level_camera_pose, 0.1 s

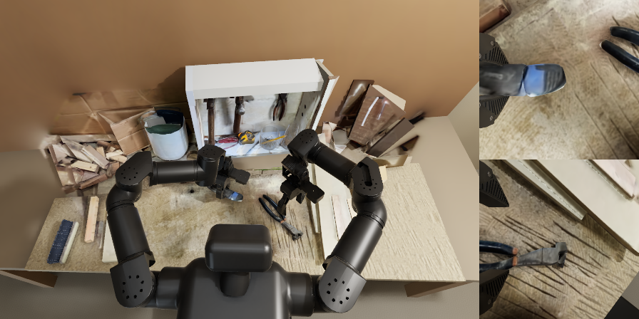R 225 1085 487, 11 98 -14, -79 0 -61, 82. L -62 1119 576, 0 100 3, -41 3 -91, 36. Camera 1181, 1 83 56, 100 -1 0
R556771372511598486421500439082 L484780394500600503459503409036

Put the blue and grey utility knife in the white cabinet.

R556771372511598486421500439083 L484776409501598521476520405000
